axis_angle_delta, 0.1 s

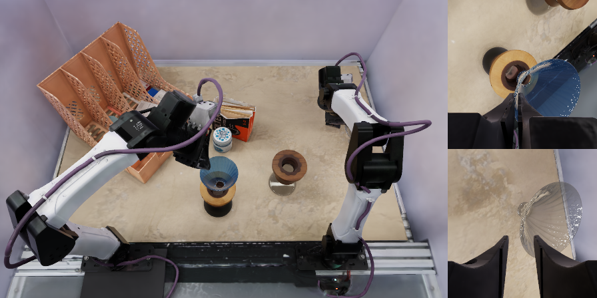R 409 -396 97, 31 -57 -76, -32 -81 49, 31. L 193 47 241, 21 -58 -79, -53 -74 40, 5. Camera -165 6 966, 48 0 -88, 0 -100 0

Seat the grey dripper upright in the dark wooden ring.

right position: 1.0 -1.3 -1.8; rotation: 0.48 -0.34 0.80 1.1; gripper: 3.0
left position: 0.2 -0.1 -3.7; rotation: 0.83 0.41 0.38 1.2; gripper: 0.0
